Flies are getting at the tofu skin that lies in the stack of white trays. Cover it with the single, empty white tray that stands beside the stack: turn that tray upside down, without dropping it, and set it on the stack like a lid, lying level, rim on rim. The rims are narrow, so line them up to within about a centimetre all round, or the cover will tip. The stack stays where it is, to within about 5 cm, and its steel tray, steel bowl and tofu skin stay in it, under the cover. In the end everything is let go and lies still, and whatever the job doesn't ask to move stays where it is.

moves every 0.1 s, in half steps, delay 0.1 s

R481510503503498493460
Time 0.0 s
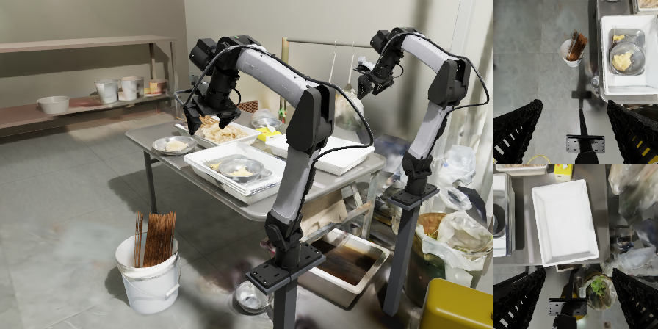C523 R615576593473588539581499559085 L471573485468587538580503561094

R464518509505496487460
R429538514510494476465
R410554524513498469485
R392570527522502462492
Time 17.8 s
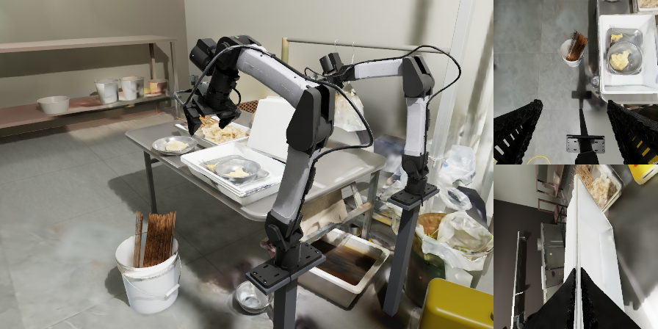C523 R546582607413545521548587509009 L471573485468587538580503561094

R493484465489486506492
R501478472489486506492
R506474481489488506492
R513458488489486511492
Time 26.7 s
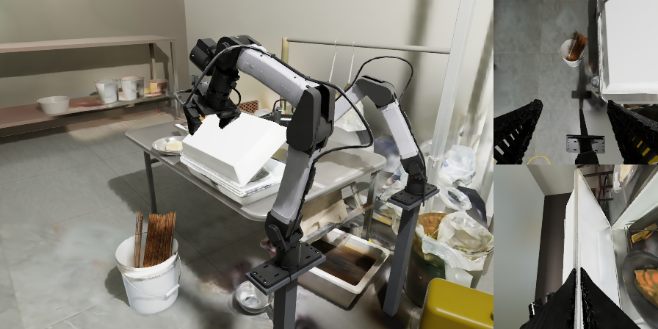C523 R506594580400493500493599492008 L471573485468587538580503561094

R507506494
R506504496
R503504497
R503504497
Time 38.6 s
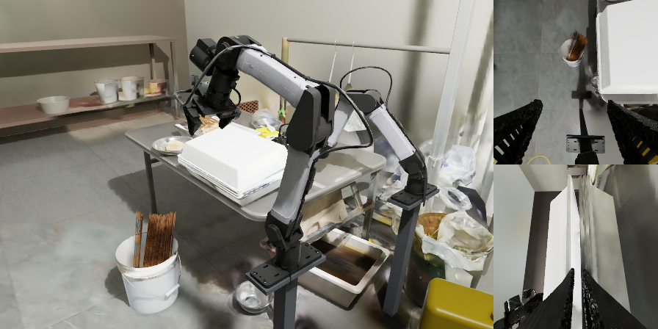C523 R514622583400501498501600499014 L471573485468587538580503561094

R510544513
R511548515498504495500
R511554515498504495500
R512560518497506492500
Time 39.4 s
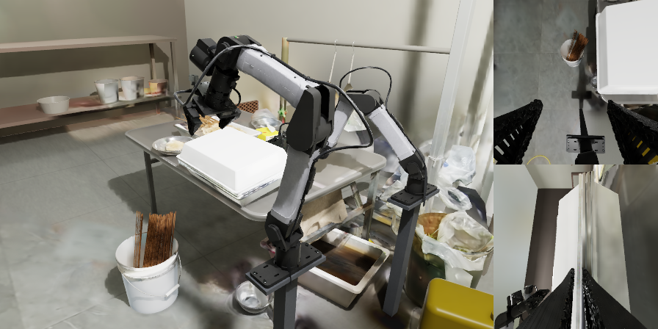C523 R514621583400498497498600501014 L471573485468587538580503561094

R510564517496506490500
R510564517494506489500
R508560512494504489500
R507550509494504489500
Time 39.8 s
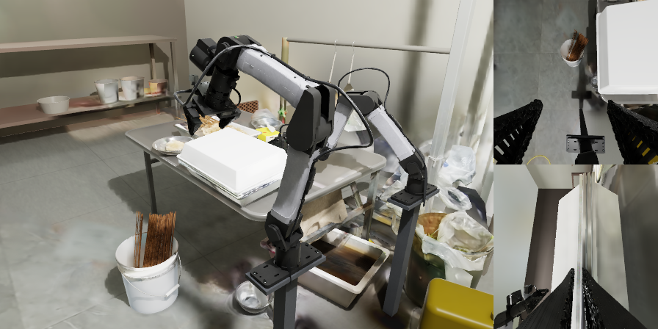C523 R515625584400499498499600500014 L471573485468587538580503561094

R504530506497504492500
R503514503
R503508503
R503508503
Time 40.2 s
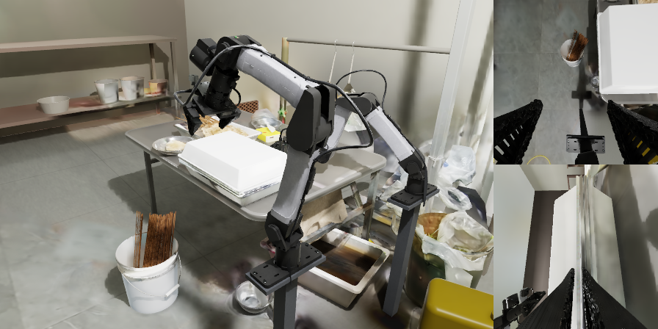C523 R515628585400501498501600499014 L471573485468587538580503561094

R503510503 L495510507501500498460
R504514502 L491518511499500497460
R506516502 L482542527500500496460
R506520502 L471560544501500492460
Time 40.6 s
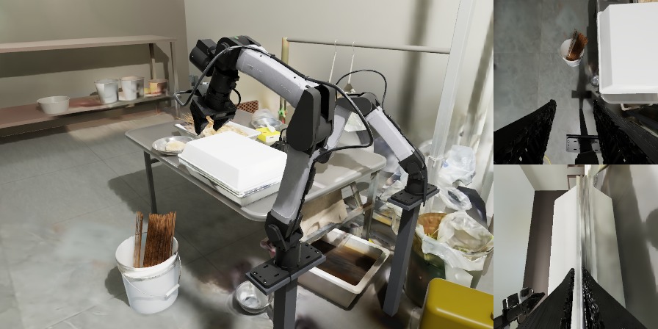C523 R515628585400501498501600499014 L471575485469587537580503560045

R506520502 L465574559500498489460
R507522503 L463572569504498491475
R508522501 L467566569505498493492
R511520505 L470562568507498494500
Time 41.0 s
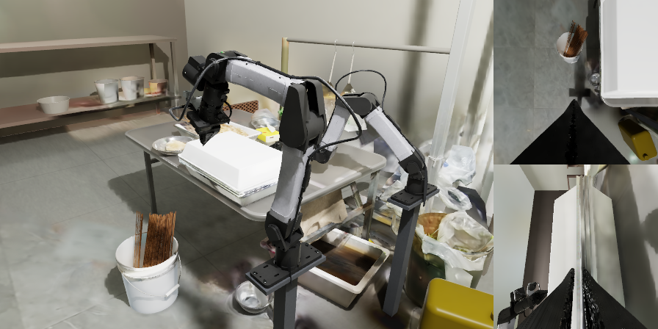C523 R515629585400501498501600499014 L467588492475590534580499560000

R513518505 L471562570507498494500
R517516507 L472566573507498492500
R518514509 L479550556507498494500
R524514514 L483550558507498494500
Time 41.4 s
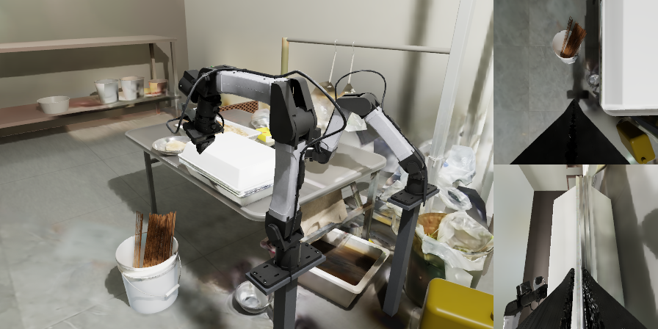C523 R515629585400502498502600499014 L463598501478591534579497561000

R530514521 L483552562506498492500
R535514525 L484566571505498489500
R532514526 L489558558505498489500
R535506530 L491556559506498492500
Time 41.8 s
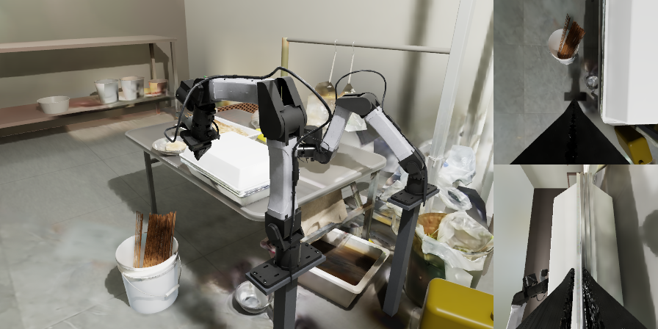C523 R518626587400497497497600502014 L460607509481592534579494561000

R539508531494504493500 L492554562506498492500
R538526522487500484500 L490566572505498489500
R538526513482496480500 L490576576503498486500
R539526511479496476500 L488570577505498489500
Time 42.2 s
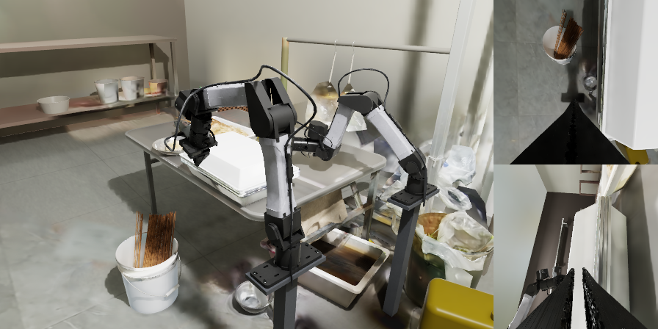C523 R523618593400490500490599508014 L459618517486594532578491562000

R537528511478496474500 L487550573507498492500
R535524510476496473500 L487538573511498494500
R531532508474496470500 L489530569510498496500
R528542505469496466500 L491530563509498495500
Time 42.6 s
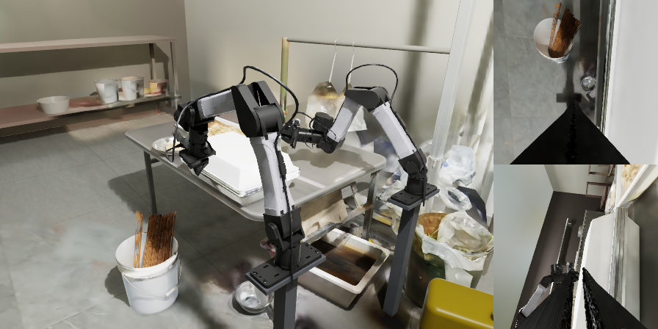C523 R527608596401486500486598513014 L457625524489594532577488562000

R519564501468496463500 L495520550509498495500
R515574500466496462500 L497516540507498494500
R513580499466496462500 L496510535506498496500
R514578502465496464500 L496512535506500496500
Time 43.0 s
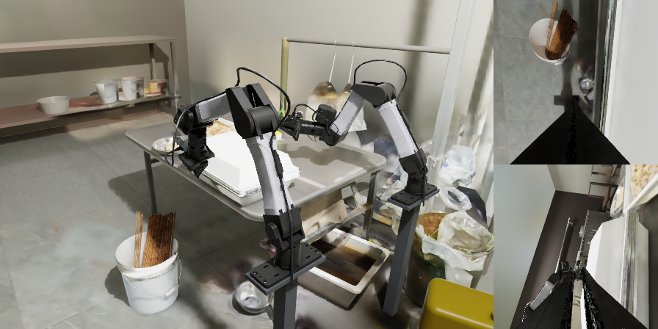C523 R528603597401486499486598513014 L456628528490594533577486563000

R514572502467498465500 L500514532504500495500
R514572502467498465500 L503514529504500495500
R511576500466498467500 L502510527
R511578500466498467500 L502510527506500496500
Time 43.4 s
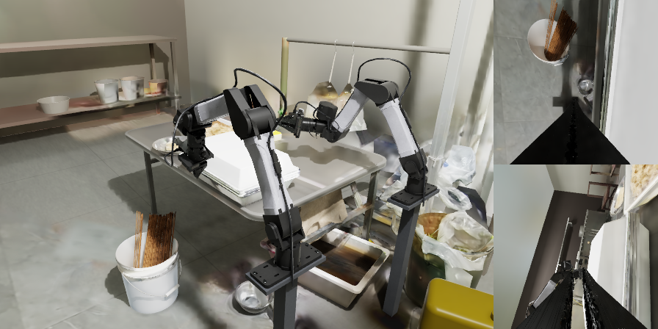C523 R529600597401487499487598513014 L456630530490594533577486563000

R511578500466498467500 L501510529504500495500
R511576500466498467500 L500512530
R509576499468498467500 L502510527
R509580499468498467500 L505508519
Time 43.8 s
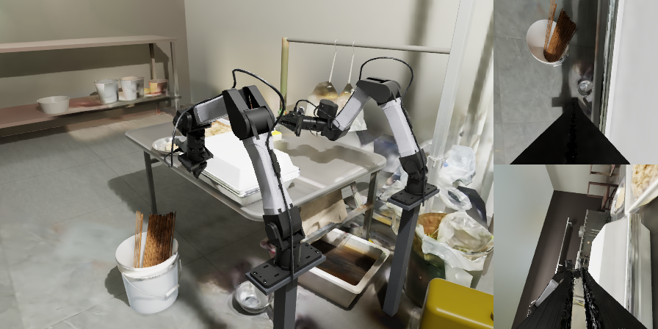C523 R530598598401487499487598513014 L456631532491594533576485563000

R506586500468498467500 L504506517
R506588500468498467500 L504506517
R506586500468498467500 L504504517
R506586500468498467500 L504504517
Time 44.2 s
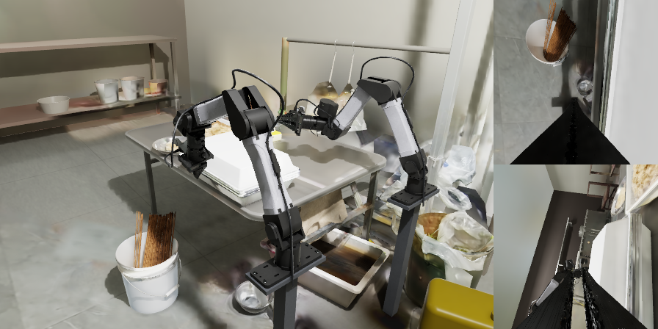C523 R530599598401488499488599512014 L456631532491594533576485563000

R506582500469498470500 L505504515
R503572499472498473500 L502502512
R501558498477498478500 L500500506
R500546500480500481500
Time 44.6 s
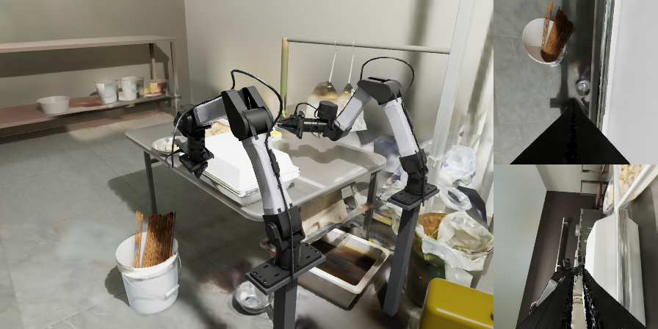C523 R531605597400495499495600505014 L456632534492594535576483562000

R500538500485500485500
R500528500487500488500
R500518500492500493500
R500510500495500496500
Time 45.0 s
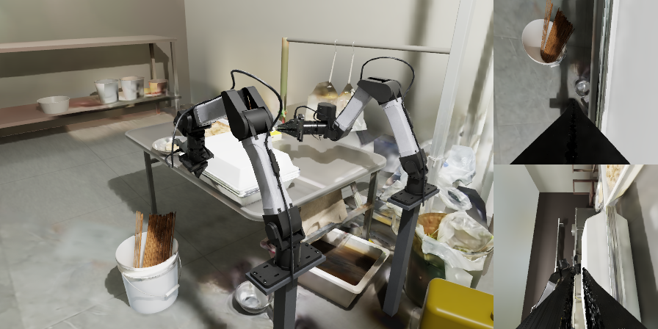C523 R531609597400501499501600499014 L456632534492593535576483562000

hold
hold
hold
hold
